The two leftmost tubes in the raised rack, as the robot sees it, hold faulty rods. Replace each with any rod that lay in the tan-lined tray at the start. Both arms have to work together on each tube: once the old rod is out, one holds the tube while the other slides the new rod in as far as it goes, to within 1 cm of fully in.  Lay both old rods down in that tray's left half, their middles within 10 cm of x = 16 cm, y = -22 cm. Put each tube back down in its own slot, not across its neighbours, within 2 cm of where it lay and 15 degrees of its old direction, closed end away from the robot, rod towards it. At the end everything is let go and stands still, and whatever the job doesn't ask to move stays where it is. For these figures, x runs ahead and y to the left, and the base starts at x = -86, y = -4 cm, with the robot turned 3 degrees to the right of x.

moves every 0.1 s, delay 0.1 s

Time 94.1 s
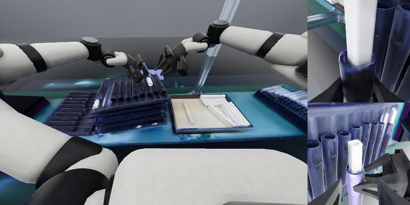C546 R505559351429570495432429481039e592524294 L493571366564571530431570480028e419527279

L502495500
L502496500
L501497500
hold
hold
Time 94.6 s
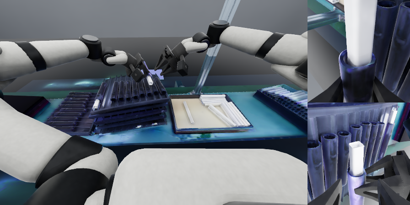C546 R505559351429570495432429481039e592524294 L494570366563571530431570482028e419526279

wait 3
R498501500
R496504500
R490510499
R487515498
R482517498
R481517499
R483515499
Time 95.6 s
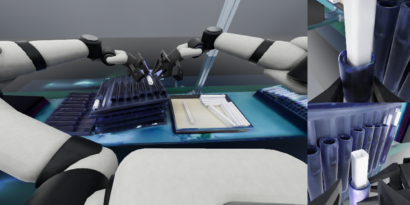C546 R501565351429570496432430481039e592527296 L494570366564571530431570482028e419526279

R485512498
R488508499e497511504
R491505499e498510503
R495503501
R498499503
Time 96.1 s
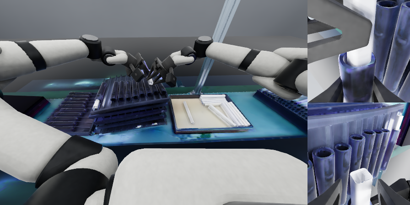C546 R496570349428569494433429481039e590532298 L494570366564571530431570482028e419526279

R498499502
R498499502
R498499502
R499499502
hold
hold
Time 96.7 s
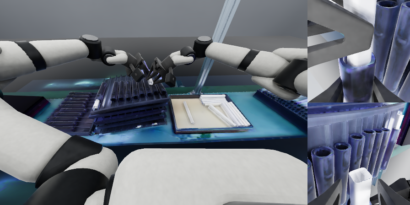C546 R495571350428569494432429481039e590533298 L494570366564571530431570482028e419526279

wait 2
R500499500501500500470
R500499500501500500470
R500499500500500500483
R500499500499500501488
R501500500500500500488
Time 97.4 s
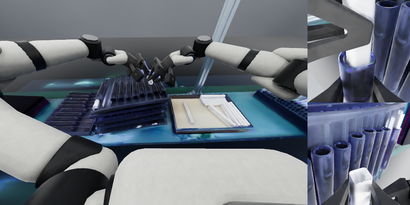C546 R495570350429570495432429480022e590533298 L494570366564571530431570482028e419526279

R500500500500500500488
R502500496
R502499491
R506499477
R508499466
R512498456
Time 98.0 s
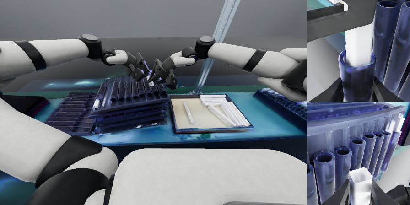C546 R497571345429571496431430480021e594532294 L494569366564571530431570482028e419525279

R513498452e532495470
R515497448e532495466
R515499448
R520500452
R523498458
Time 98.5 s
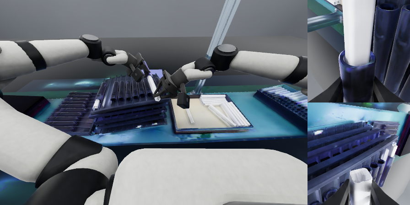C546 R503571320429570496432430480021e609527278 L495569366564571530431570482029e419525279

R539503479501502495490
R552508496502503490490
R562514510504505484490
R562514514504506481490
R561518517504506479490
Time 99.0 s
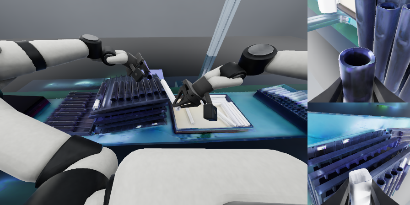C546 R524575313440580500422441481021e615518262 L495569366564571530431570482029e419525279

R558521517504505480490
R551527517503504483490
R547533518503505484490
R540543518501504486490
R534549517500504488490e506526514
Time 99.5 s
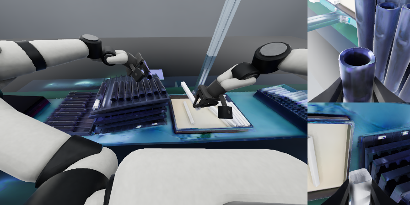C546 R548586322466593510407468484021e615515257 L495569366564571530431570482029e419525279

R529553518500503490490e506533517
R526554518500503491490
R527554518500504490490
R527553520500504489490
R523551518500503491490
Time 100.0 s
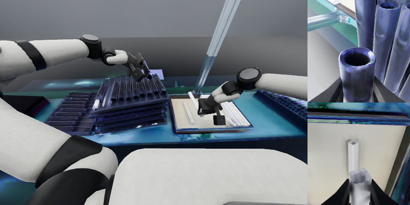C546 R565612331486598512401487490021e617529265 L495569366564571530431570482029e419525279

R521549517501503492490e497541513
R512542511501502495490e498537507
R504540501
R499530496
R498521498
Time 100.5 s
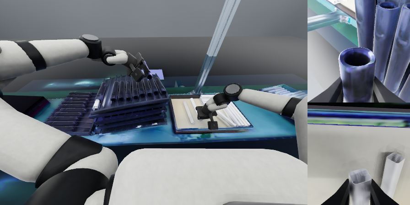C546 R575634339500599515400501494021e616546270 L495569366564571530431570482029e419525279

R498511501
R498506502
R499503501
hold
hold
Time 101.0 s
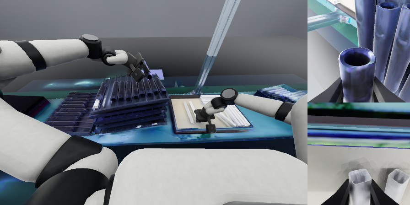C546 R574641338499599513400500494021e615550271 L495569366564571530431570482029e419525279

hold
hold
hold
R500499501500500500514
R500500501500500500514
R499499500500500500511
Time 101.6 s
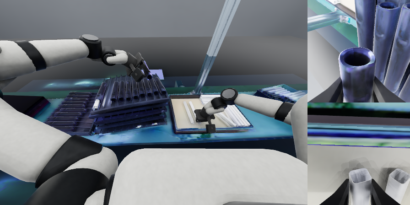C546 R574641338499599514400500494027e615550271 L495569366564571530431570482029e419525279

hold
hold
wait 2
R501492500
R501485500
R504472499500499500500
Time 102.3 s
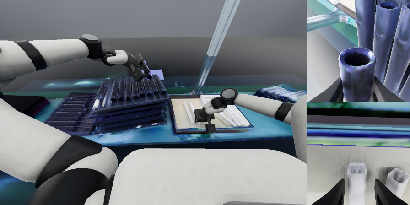C546 R574640338498599513400499495033e615549271 L495569366564571530431570482029e419525279

R511462499500497498500
R531468495500492496495
R547477493501489495495
R559485489501488495500
R560488487500486495500e511489478
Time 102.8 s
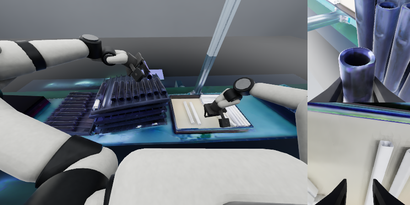C546 R587626338500599517401503483028e618539266 L495569366564571530431570482029e419525279

R560492483498486495500e510491478
R559496479497486496500
R552499478497488496500
R546495486499490496500
R531493493500493498500
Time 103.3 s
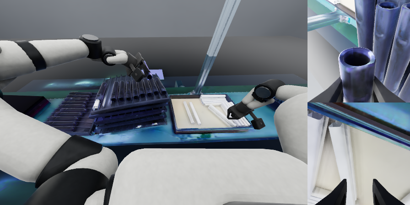C546 R615622332503598517409510460028e622533257 L495569366564571530431570482029e419525279

R522496494500496498500
R510500495
R505500496
R503500497
R502500498
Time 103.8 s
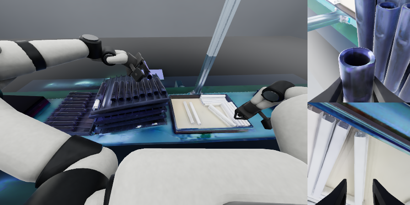C546 R622620331504598519412512455028e622529256 L495569366564571530431570482029e419525279

R502500498
R502500498
R502500498
R502499499
R501500499
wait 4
R501503500
R502507500
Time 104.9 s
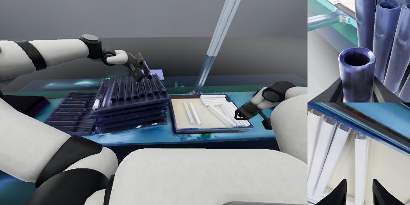C546 R623620331504598518412512455028e622530256 L495569366564571530431570482029e419525279

R503518500499501500500
R502527502
R499530501500501501500
R498528501
R498519503e502522500
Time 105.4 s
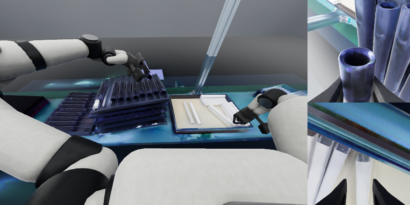C546 R625631329505599516411511456028e622537257 L495569366564571530431570482029e419525279

R499514503e501518499
R496513497
R496511496
R494510496
R494510495
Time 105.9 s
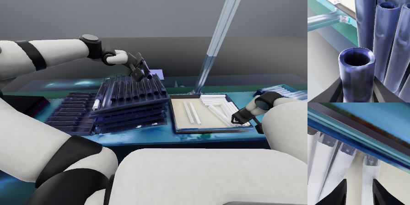C546 R626633333506598520411514456028e623542257 L495569366564571530431570482029e419525279

R494510495
R494510495
R494510495
R494510495
R494510495
R494510495
R494510495
R494510495
R494510495
R494510495
R494510495
R495508495
R496506495
R498501496
R500496498
R499495497
R496494496499501499500
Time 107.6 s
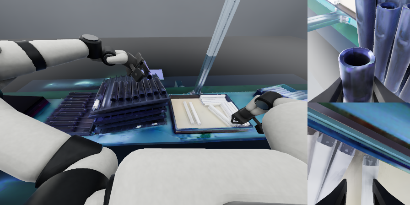C546 R626633333505598519411513456028e623542257 L495569366564571530431570482029e419525279

R495496496
R493497498
R497497500
R498497500
R498497501
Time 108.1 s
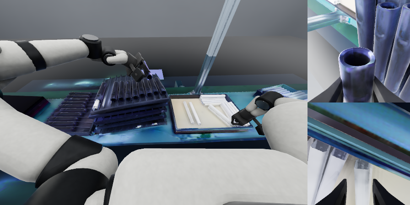C546 R625633330506598517411513457028e623540257 L495569366564571530431570482029e419525279

R498498501
R498498502
R498498502
R498498501
hold
hold
